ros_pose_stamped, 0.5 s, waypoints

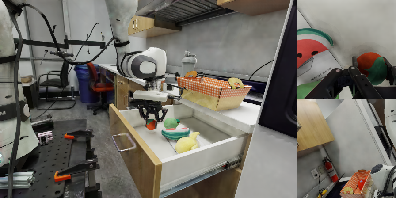R 482 102 78, -3 -5 -100, -77 63 -1, 42. Camera 220 -471 388, 37 89 -27, 93 -37 5
pose: {position: {x: 0.4825, y: 0.1016, z: 0.0781}, orientation: {x: 0.428, y: -0.904, z: 0.014, w: 0.023}}
gripper: {position: 0.0419}

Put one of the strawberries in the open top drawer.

pose: {position: {x: 0.4962, y: 0.1013, z: 0.0709}, orientation: {x: 0.424, y: -0.905, z: 0.014, w: 0.021}}
gripper: {position: 0.0621}
